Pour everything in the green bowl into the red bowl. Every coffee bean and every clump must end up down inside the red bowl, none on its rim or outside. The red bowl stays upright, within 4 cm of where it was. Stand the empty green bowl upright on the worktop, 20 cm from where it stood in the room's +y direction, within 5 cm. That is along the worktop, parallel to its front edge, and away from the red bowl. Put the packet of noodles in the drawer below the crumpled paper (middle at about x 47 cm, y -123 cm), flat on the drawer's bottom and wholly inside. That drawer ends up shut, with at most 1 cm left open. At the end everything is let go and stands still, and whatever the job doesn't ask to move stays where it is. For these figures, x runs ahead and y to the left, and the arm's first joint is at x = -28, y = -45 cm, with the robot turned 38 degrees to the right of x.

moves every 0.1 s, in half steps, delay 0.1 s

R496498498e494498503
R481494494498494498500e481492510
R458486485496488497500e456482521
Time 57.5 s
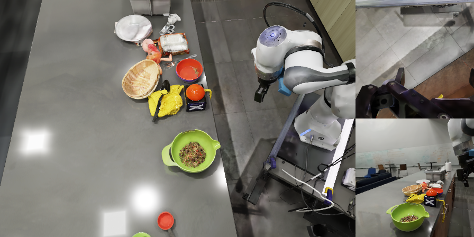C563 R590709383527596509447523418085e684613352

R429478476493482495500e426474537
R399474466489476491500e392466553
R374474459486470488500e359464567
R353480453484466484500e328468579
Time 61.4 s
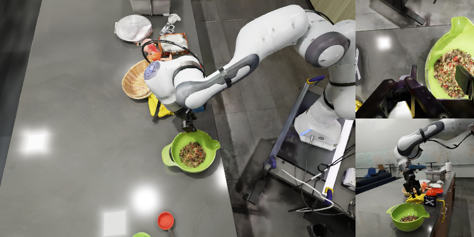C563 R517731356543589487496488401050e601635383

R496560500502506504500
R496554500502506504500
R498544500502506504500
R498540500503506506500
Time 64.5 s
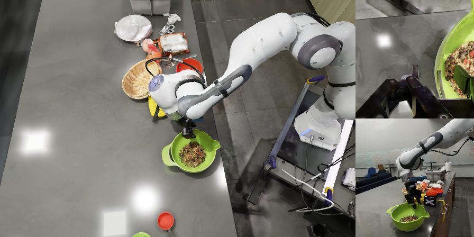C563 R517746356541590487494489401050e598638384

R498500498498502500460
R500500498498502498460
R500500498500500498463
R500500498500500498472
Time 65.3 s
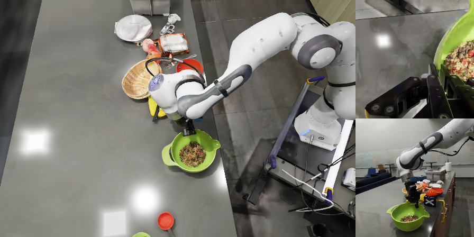C563 R517746355541590487493488401006e599638384

R500500500500500500495
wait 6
R500480500498500500495
R500460500496500502495
R500432500493502507495
R502408502491502509495
R507392505489500509495
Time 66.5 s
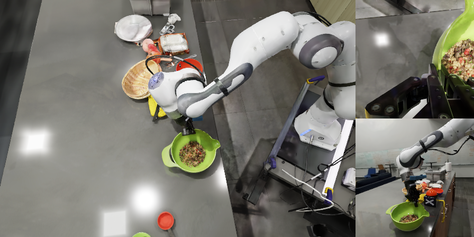C563 R516741355538591484492487401005e600636384

R513384508489498509495
R516386518489498511495
R517390524489498511495
R515404542490498513495
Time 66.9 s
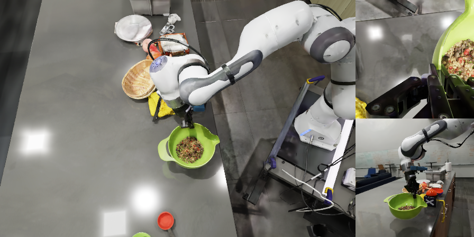C563 R514728356533592480491482402005e605631385

R511414557490498513495
R507434572492498513495
R504450582492498515495
R500464587492498515495
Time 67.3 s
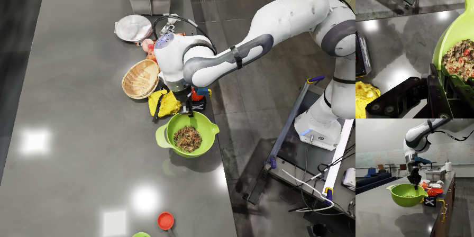C563 R513716366525594476491478403005e612626387

R494474587494498515495
R489480588494500517495
R485482589496500517495
R484482587496500519495
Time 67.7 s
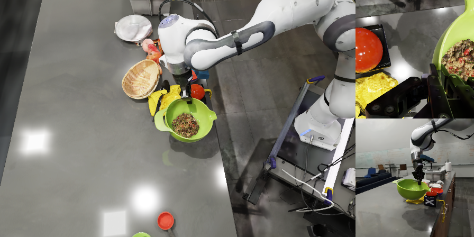C563 R511714378520594474491476403005e615624390

R483480589496500519495
R483478589496500519495
R483478589496500519495
R481478589496500521495
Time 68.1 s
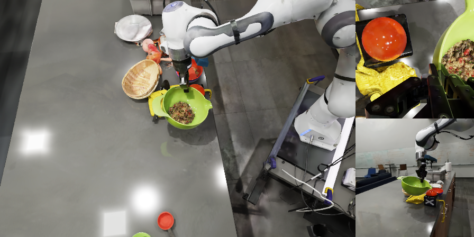C563 R509713393512595473490474404005e617624394

R477478589494500521495
R477480589494500521496
R475480590494498521495
R473484590497498523495
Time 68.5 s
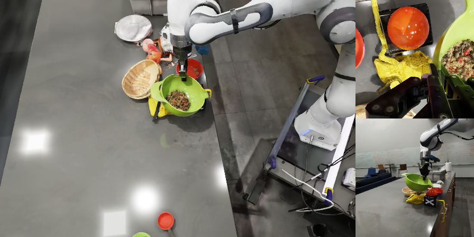C563 R507712405505596472491472404005e618624396

R471488590495498523495
R467492591495500523495
R465496591495500523495
R463498593495500525495
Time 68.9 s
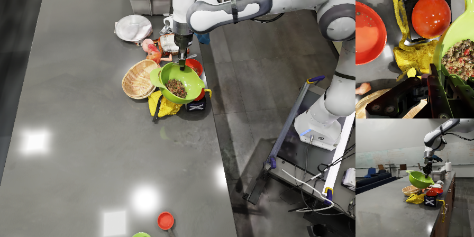C563 R504711420495596471492471405005e619625401

R463500593495498525495
R463500593495498525495
R463502593495498525495
R461502593495498527496
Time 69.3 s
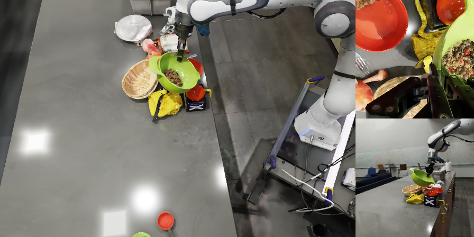C563 R502712432486595470493469405005e620627405

R461502595495498527495
R461502595495498527495
R461500595495498527495
R466498569494498521495
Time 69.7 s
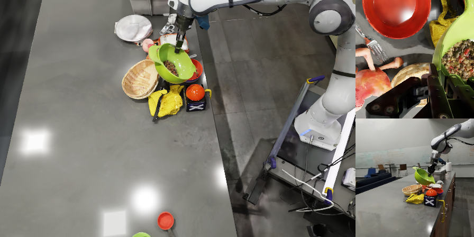C563 R499714447475592469495467406005e619630411

R466496565496498521495
R467496556496498519495
R466494554496498519495
R471494546498498516495
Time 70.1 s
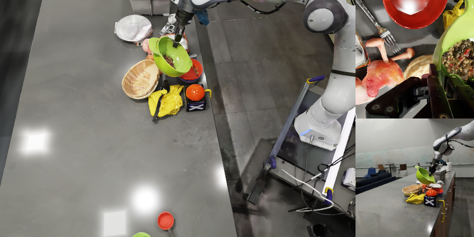C563 R496715455469590468497466406005e619634415

R473494542498498516495
R474492537498498514495
R476492533498498514495
R478492531497498512495
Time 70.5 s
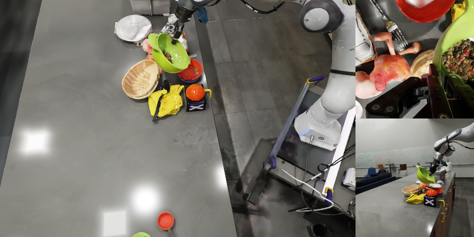C563 R495715460466588468497465406005e618636417

R479492529497498512495
R479492529497496512495
R479492529497496512495
R481490524499496512495
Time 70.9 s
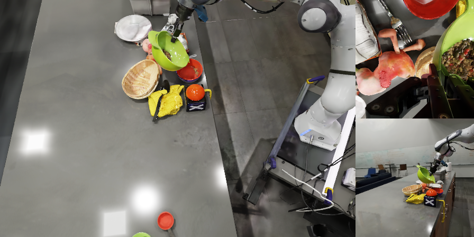C563 R494716463464587468498465406005e618637419

R482490518499498510495
R483490512499498510495
R483488508499498508495
R485490508499498508495
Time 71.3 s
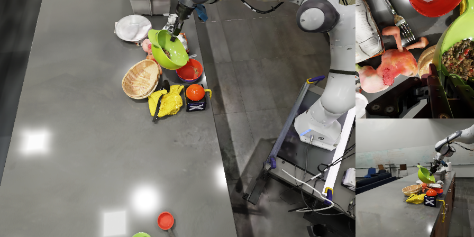C563 R494716464463587468498465406005e618638420

R485490508499496508495
R487492508499498508495
R491494507499498506495
R495498505
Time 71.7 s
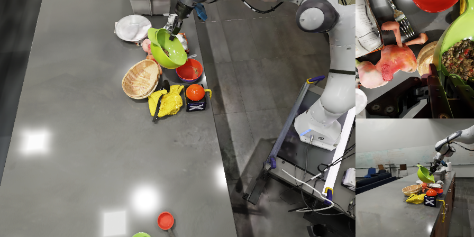C563 R492715465460586467500465406005e617639420

hold
hold
hold
hold
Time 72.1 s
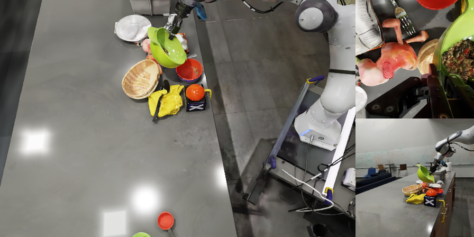C563 R492715465459585467501464407005e617640421

hold
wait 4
R506510499499500508495
R510518499496502521495
R516530498496502533495
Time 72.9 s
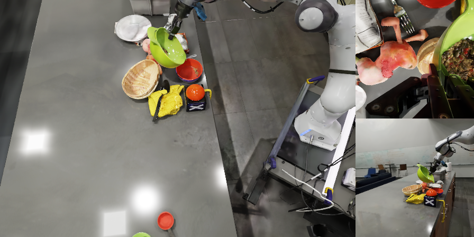C563 R491715465457584467502464407005e618640421

R528538497496502537495
R539536493497502539495
R545530489498502536495
R547524486500502536495
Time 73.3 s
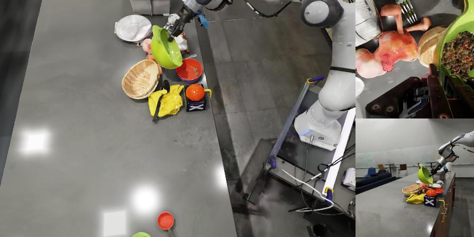C563 R490720467440572464508461408005e624639425

R546520484500502534495
R544518483500500532495
R540516483500500532495
R534514484501500528495
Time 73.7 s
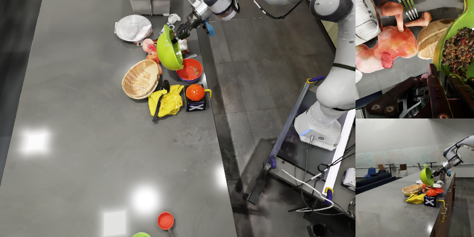C563 R496723467425556464516462409005e632638429

R527514487499500526495
R520514485499500524495
R517512488499500524495
R517510488499500524495
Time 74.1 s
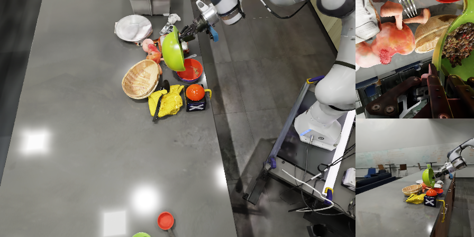C563 R499724467418545464520464409005e639639433

R517508488499498524495
R519506488499498524496
R519504488499498524495
R519502488497498527495
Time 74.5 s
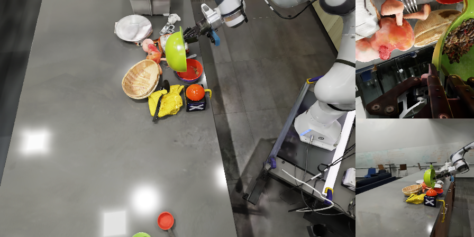C563 R501725468414536464523466409005e643642437

R516500486497498527496
R518498484495496527496
R518494482495496527496
R520492479495494529496
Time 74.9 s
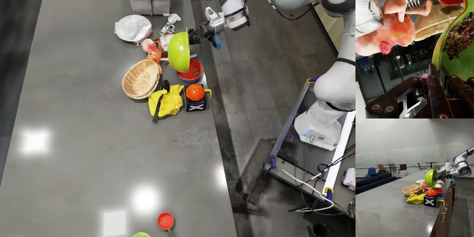C563 R504726469409525465526469409005e649648442

R520490479495494529496
R522490479496494531496
R522490479496496531496
R524488481494496533496
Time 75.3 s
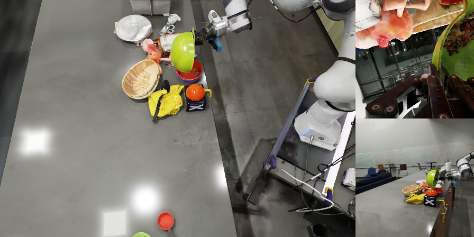C563 R506727469408515465530471409005e653652445

R524486481494496535496
R526484481494494535496
R524482481494494535496
R520482479496496531496
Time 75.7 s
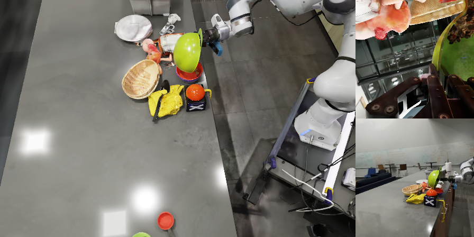C563 R510727469407499464535475410005e659660449

R518482480495496529495
R518480480495496529495
R518482480495496529495
R514484482497496523496
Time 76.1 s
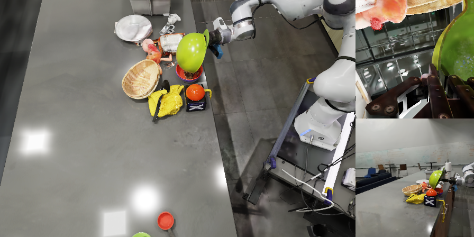C563 R513726469407488465537478410005e662666451

R508486483498496514495
R502486484499494510495
R500484480499494506495
R500484480501492506495
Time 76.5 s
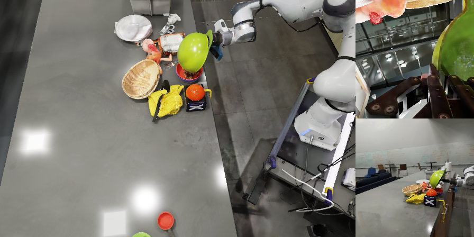C563 R514726470408483466537479410005e664669452

R499486478500492504495
R500492480500494504495
R500498484
R501502488
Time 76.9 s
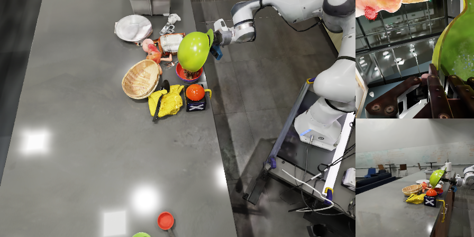C563 R514724468409481464539480410005e664669452

R501504490
R501504494
R500502496
hold
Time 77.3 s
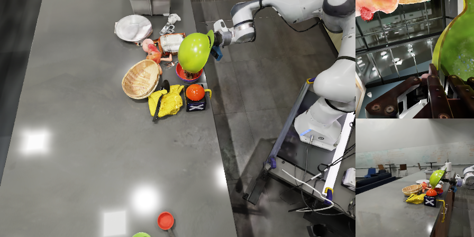C563 R514724467409481463540480411005e664669452

hold
hold
R490484501500500486496
R478468499503500473496
R464448498503500457496
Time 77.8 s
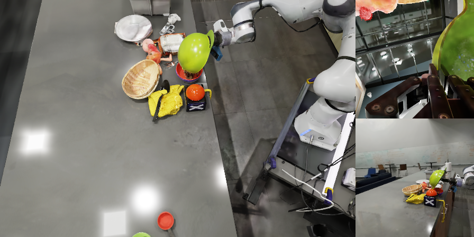C563 R513723467409481463540480411005e664668452

R455434495507500445496
R452426490510500434496
R454426487512500430496
R463438476511502428496
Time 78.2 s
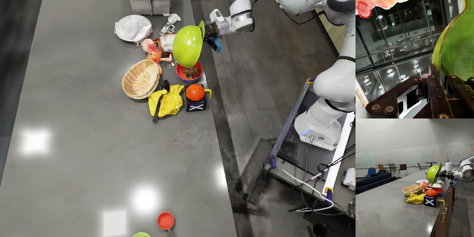C563 R506713467408498462537472411005e659656447

R472448471511504428496
R489466455512506430496
R501484443510508434496
R516500434511510438496
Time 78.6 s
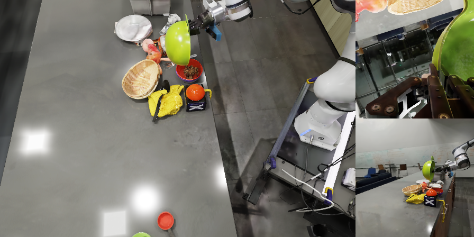C563 R499704459412526459531465412005e650637434

R528512428509512444496
R534516429510514446496
R536518429510514448496
R534516431512514450496
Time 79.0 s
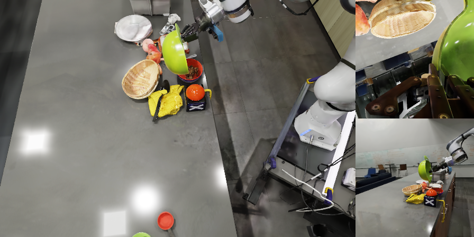C563 R499704444422546459522460411005e644625420

R532512432512514452496
R530508432513514454496
R530506434513514454496
R530504434513514456496
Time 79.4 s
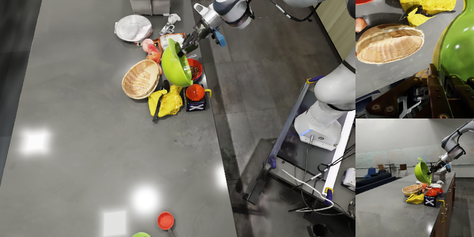C563 R502706428435565461512458410005e641617405

R530500432511514456496
R530498430509514459496
R530498430509512459496
R528498428509512459496
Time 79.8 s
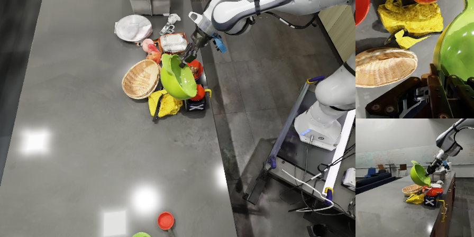C563 R504708415448577464502459409005e639614396

R526498428509512459496
R522494429507512461496
R518492429506512465496
R513490428504512467496
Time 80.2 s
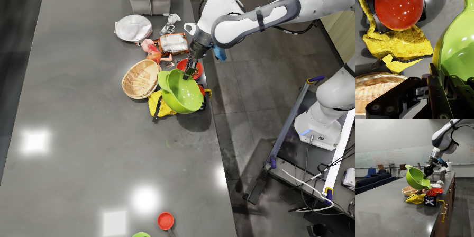C563 R507710401465588467492462408005e638613390

R512490430504510467496
R509494428504510469495
R507496425503508471495
R503498423501508474495
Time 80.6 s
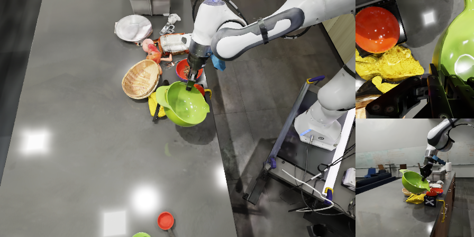C563 R511711388481594470484467407005e636613387

R501504421499508474495
R499508422499508474495
R497510422497508476495
R496512420497508478495
